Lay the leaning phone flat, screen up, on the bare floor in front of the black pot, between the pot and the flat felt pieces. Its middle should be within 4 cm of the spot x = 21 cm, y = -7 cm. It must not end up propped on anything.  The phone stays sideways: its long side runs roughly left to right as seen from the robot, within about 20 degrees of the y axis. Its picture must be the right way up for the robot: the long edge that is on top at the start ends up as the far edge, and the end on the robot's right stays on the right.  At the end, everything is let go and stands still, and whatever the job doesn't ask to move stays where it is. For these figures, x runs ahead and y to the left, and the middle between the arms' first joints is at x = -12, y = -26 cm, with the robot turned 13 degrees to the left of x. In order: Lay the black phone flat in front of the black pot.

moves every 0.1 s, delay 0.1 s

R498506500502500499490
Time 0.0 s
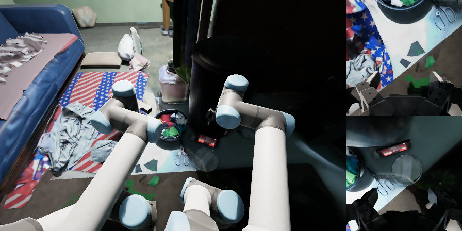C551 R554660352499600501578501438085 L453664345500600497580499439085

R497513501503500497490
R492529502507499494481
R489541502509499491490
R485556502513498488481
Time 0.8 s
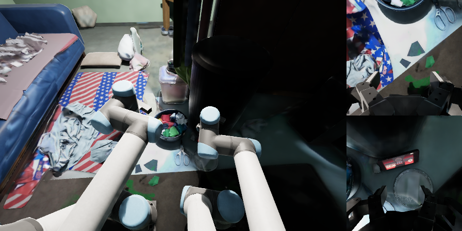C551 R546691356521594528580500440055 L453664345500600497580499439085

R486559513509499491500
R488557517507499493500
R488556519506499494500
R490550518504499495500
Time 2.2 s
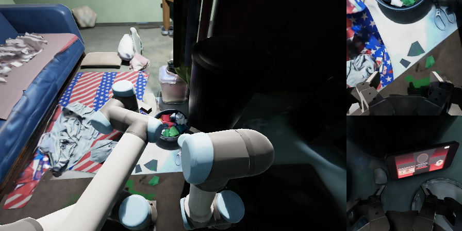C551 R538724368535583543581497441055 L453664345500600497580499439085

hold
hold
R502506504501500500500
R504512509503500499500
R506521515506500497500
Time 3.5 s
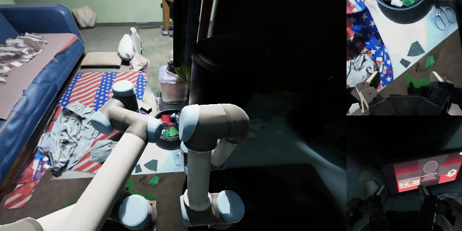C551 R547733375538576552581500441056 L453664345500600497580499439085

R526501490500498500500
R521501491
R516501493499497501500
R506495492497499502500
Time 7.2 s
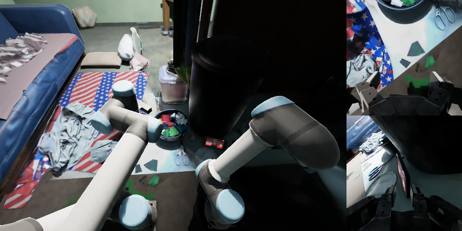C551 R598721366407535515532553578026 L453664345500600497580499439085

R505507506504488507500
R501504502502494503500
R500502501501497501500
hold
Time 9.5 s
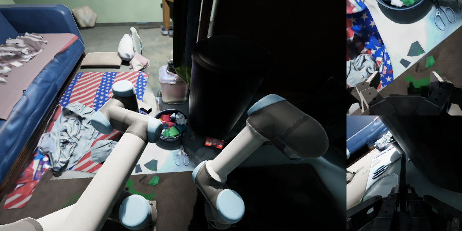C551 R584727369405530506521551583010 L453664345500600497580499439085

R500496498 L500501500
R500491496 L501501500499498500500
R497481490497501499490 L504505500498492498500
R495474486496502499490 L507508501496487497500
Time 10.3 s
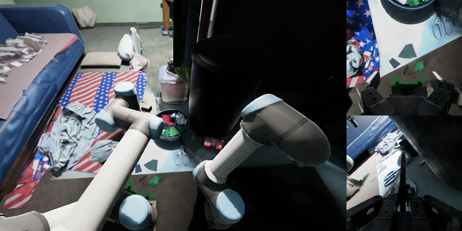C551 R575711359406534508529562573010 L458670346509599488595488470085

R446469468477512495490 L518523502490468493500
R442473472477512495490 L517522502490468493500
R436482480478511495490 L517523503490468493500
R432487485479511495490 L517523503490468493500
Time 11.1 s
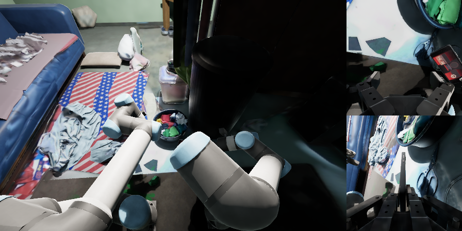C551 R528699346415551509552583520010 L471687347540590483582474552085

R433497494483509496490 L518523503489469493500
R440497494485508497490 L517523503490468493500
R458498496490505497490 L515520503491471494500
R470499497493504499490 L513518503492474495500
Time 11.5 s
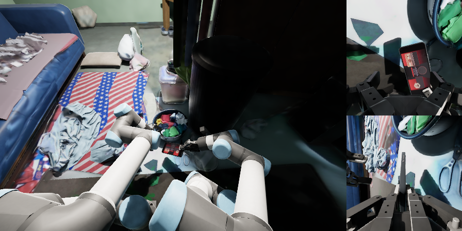C551 R505698344418557507557582498010 L478695348553585491552477582085

R487500499497502499490 L510512502494483496500
R494500499 L507509501496488497500
L503503500498495499500
L501502500
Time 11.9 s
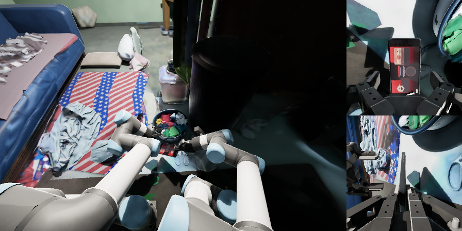C551 R502698343419558507557582495010 L480699349557582495536480591085

hold
hold
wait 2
L505505500501500499500
L509510499
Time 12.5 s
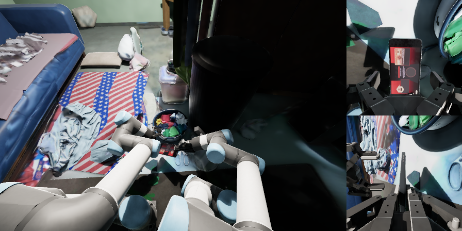C551 R502698343419558507557582495010 L481699349557582495536480591085

L514517498501500498500
L517521498
L516521498
L513517498
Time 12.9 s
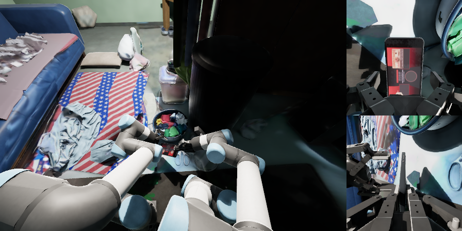C551 R502698343419558507557582495010 L486706348558581496536479591085

L508511499
L505508499
L502505499
L501504499
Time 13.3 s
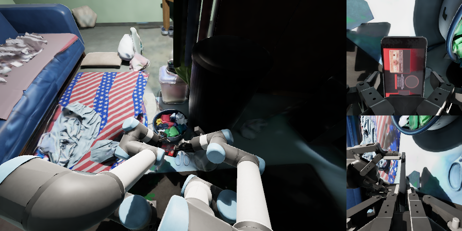C551 R502698343419558507557582495010 L489709348559581496536479591085

L500502499500500500460
L500501500500500500460
L499500499500500500460
L500500500500500500460
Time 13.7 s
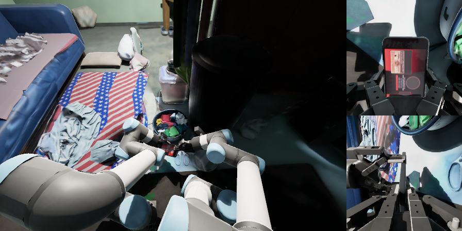C551 R502698343419558507557582495010 L489709348559581496536479591070

L500500500500500500460
L500500500500500500460
hold
hold
R500500500500500500530
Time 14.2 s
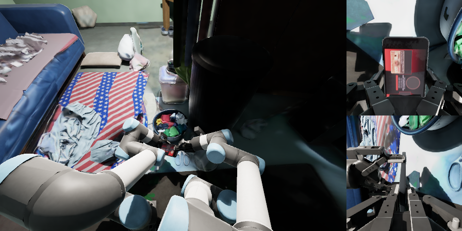C551 R502698343419558507557582495010 L489709348558581496536479591070

R500500500500500500530
R501499500500500500530
R503499499500500500519
R511493499500500500507 L497502501500499502490
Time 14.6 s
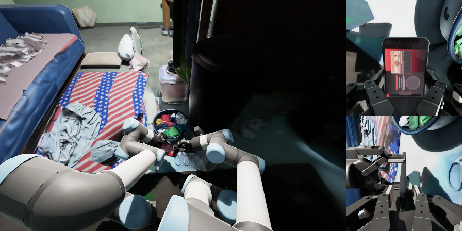C551 R502698343418557507557582495040 L489709348558581496536479591070

R518488499 L494505502500498505490
R530477499 L485514506499494514490
R537472499 L478521508498491522490
R540468499 L471527511498488529490
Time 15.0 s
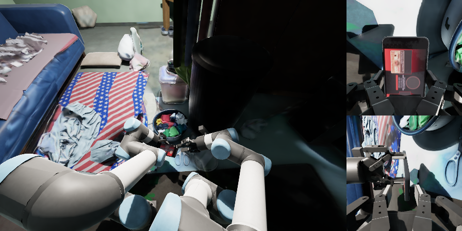C551 R511691342418557507557582494040 L484714349546589498532486594070

R537471499 L469528512498487531490
R528478499 L470529513499487530490
R520484500 L472529512499488527490
R510493500 L480530510499492519490
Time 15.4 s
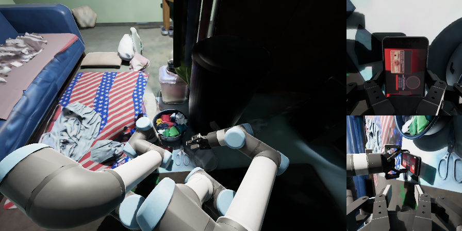C551 R521682341418557507557582495040 L473725353509600501520498598070

R506497500 L487530509499495512490
R503500500 L495526507500498504490
R502499501 L498521505
L500513502
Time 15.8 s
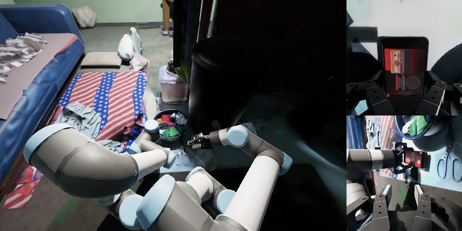C551 R522682341418557507557582495040 L469734356500600500516500599070

L500509501
L500504500
L500502500
hold
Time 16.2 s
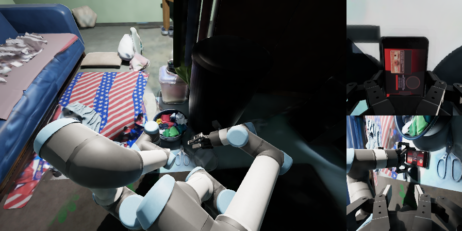C551 R522681342418557507557582495040 L469736356499600500516500599070

hold
L500500500500500500514
L500501500500500500511
L500500500500500500511
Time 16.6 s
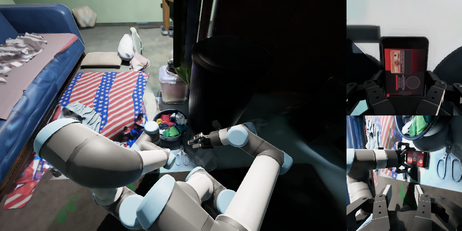C551 R523681342418558507557582495040 L469736356499600500516500599075

L500498500500500500506
L499490499
L498483498
L496468495
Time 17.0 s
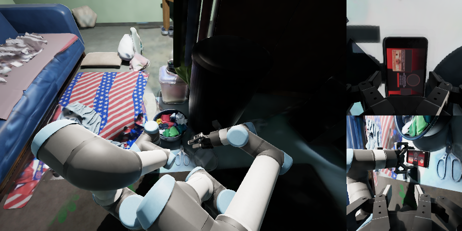C551 R523681342419558507557582495040 L469734355499600500516500599081

L494457493
L492447493
L491445494
L493456497
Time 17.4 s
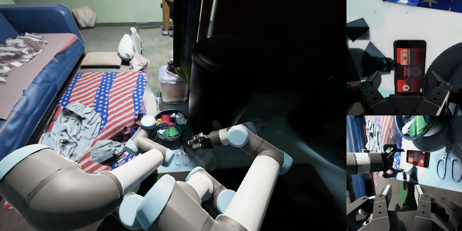C551 R523681342418558507557582495040 L466717352499600500516500599081

L495469498
L498486500
L499493500
hold
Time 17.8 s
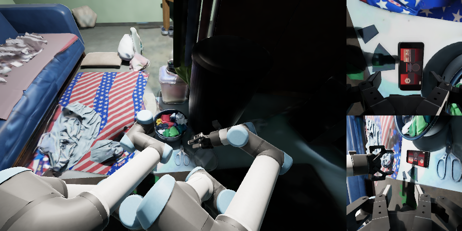C551 R523681342419558507557582495040 L465709352499600500516500599081

hold
hold
hold
hold
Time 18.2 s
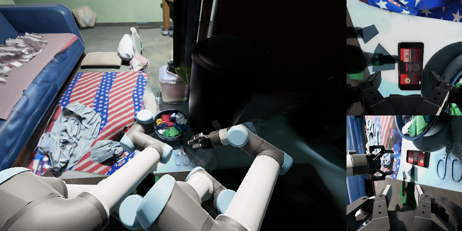C551 R523681342419558507557582495040 L465709352499600500516500599081

hold
hold
hold
hold
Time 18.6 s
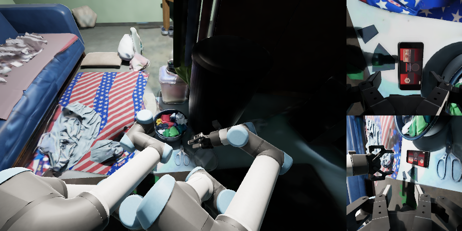C551 R523681342419558507557582495040 L465709352499600500516500599081

hold
hold
hold
hold
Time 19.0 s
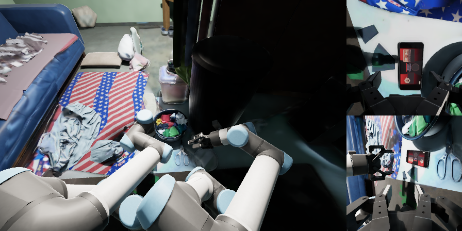C551 R523681342419558507557582495040 L465709352499600500516500599081

done
